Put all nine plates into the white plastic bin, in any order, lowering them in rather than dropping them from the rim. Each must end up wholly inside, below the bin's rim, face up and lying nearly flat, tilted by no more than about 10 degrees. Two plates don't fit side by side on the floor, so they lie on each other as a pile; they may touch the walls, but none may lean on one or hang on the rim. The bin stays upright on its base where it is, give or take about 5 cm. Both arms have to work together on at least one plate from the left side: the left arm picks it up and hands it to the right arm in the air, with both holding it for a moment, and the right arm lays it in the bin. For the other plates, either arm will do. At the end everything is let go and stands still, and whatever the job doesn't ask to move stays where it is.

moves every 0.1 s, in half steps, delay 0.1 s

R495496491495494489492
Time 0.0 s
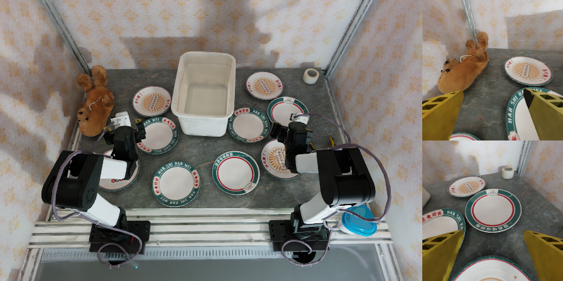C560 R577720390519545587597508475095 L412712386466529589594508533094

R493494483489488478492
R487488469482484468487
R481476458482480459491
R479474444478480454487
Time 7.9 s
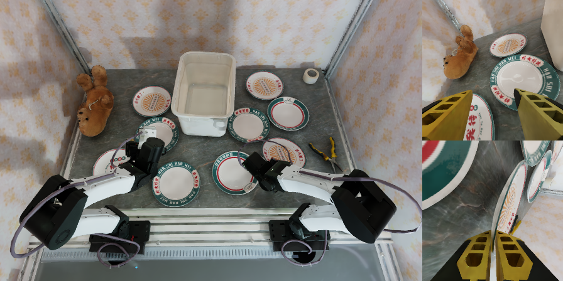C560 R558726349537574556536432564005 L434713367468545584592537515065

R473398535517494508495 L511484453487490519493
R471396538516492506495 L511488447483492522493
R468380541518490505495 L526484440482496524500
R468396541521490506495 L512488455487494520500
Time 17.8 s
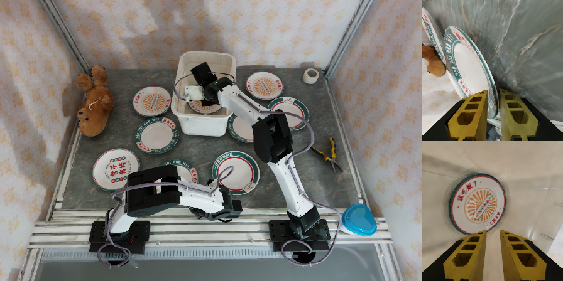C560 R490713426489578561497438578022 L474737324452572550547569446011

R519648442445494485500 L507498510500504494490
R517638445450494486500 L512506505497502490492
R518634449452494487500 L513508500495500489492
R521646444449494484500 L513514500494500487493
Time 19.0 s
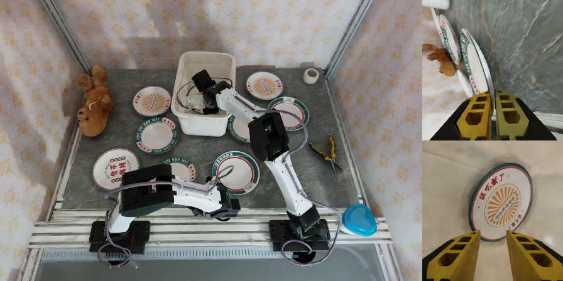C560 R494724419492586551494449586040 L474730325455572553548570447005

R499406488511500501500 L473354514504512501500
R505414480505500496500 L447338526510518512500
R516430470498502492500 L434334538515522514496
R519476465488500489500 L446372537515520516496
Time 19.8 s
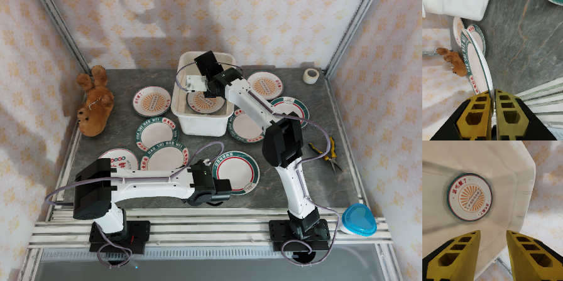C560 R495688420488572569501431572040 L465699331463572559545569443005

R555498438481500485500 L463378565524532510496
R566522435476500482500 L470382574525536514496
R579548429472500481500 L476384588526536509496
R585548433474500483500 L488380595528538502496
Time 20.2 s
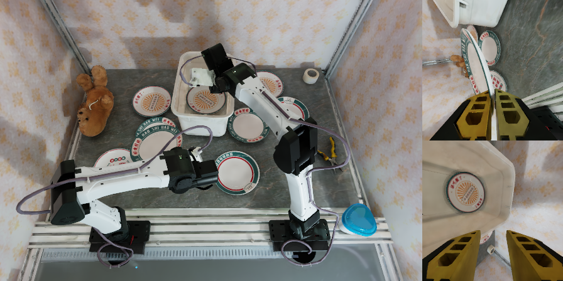C560 R502676414488569572503428569040 L459687338468570564536571440005

R579550443476500482500 L503394587529536500496
R575554449479498485500 L517406593529536498496
R573560451481496485500 L525412601528538496496
R573568451481494485500 L530412602529536493496
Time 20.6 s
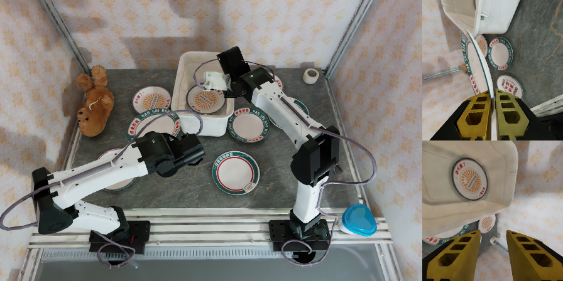C560 R515675406493570571505429570040 L456680349476568569524573436005

R572568454482494489500 L539416605526536490496
R571568456483492491500 L550418606526538488496
R568572455483490491500 L557418610527538484496
R566578456481490493500 L567418616527540484496
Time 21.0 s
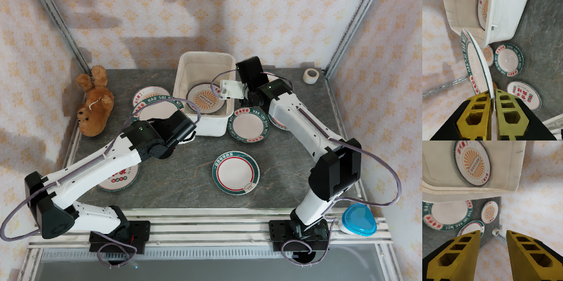C560 R529677400497569573506428569040 L457678361483569570513572432005

R562584455481488493500 L577422619528540483496
R560588455479486494500 L579422621528540481496
R536580466480486495500 L568418597530532481496
R534580467480484495500 L570414596531532478496
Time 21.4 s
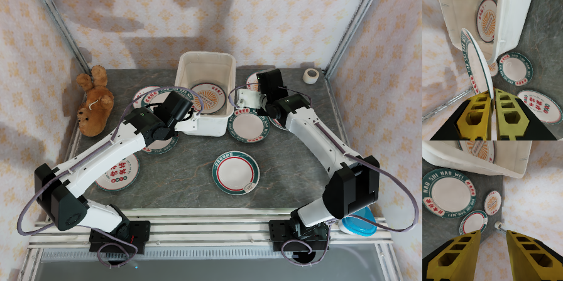C560 R542681394500568573506427568040 L462680373493573568502569427005

R536586466480484497500 L572410602533532478496
R552596458478486496500 L578412615533534478496
R534584467478486496500 L566412597535526477496
R508568477479484498500 L557408573535522477496
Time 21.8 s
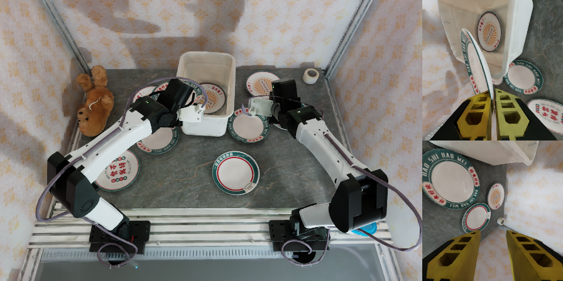C560 R552687390502568574506426567040 L467681383501575566493566425005

R510574478479482500500 L557406575535522477496
R532592468477484500500 L566404595535526477496
R552608458477486499500 L573410614536528479496
R530592466477484499500 L563414594536524479496
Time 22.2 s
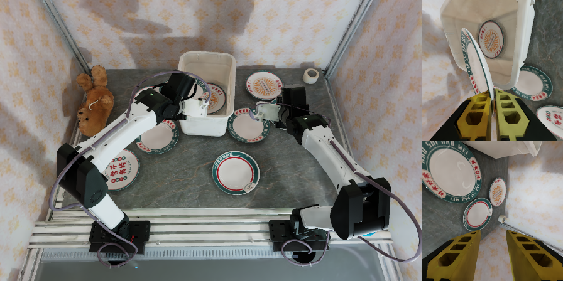C560 R560691388502567574506426567040 L472682390506576565487565425005

R521588471479482500500 L563414588536526479496
R520588475480482502500 L565408585536526479496
R531598470480484502500 L565402593537526479496
R519590473478484502500 L558406583537522479496
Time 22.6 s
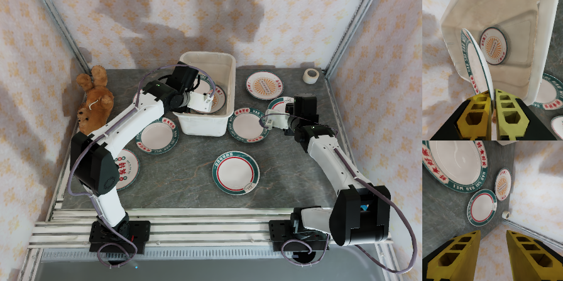C560 R568698386504567574505426567040 L477684398512577563481564425005

R506582477480482504500 L549408569536518479496
R499576482481482506500 L547406561536516479496
R498580480481482506500 L545402562537514477496
R496578480479484506500 L542402557535514477496
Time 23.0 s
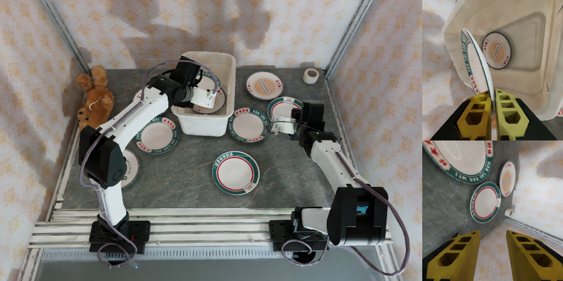C560 R572702385504567575505425566040 L479685401515578561477563426005

R492574479479484506500 L537406554536512479496
R490574480477484507500 L537406554536512479496
R490576480475484507500 L536406552536510479496
R489580478475484507500 L536406552536510479496
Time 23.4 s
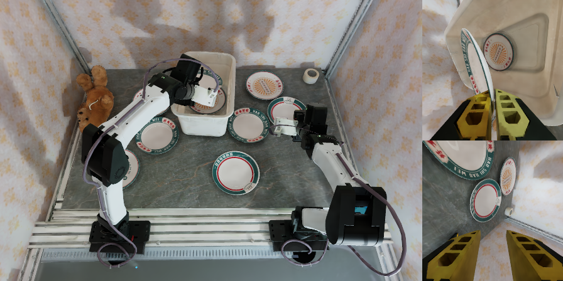C560 R574703385504565576504424565040 L480685403516577561475563426005

R489584478473486506500 L534406552536510479496
R486584475473486506500 L533404549536510479496
R483580476471486508500 L531404547535508477496
R481580477471486508500 L530404545535508477496
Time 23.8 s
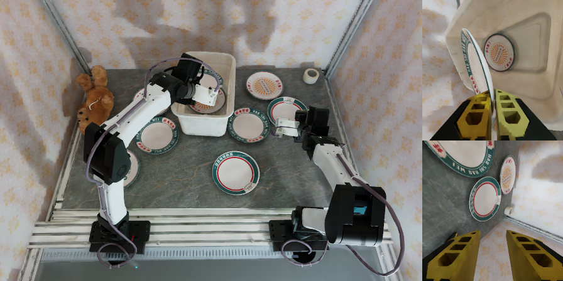C560 R575704385504564577503423564040 L481686404516578561474563427005

R481578477471486508500 L530404545535508477496
R481578477471486508500 L532404545536508479496
R480580475469486507500 L532404545536508479496
R483572476473488508500 L529410542534506480496
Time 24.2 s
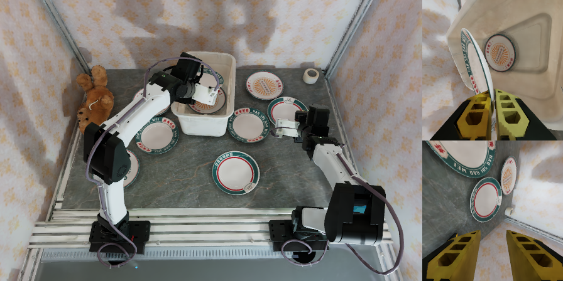C560 R575707385501567575503425567040 L481683405518576562474565428005

R486552479479490506500 L526424538530504481496
R491532482485494505500 L522440531525502484496
R494518487490498503500 L518448526521502486496
R496510493494500502500 L515454523519500488496
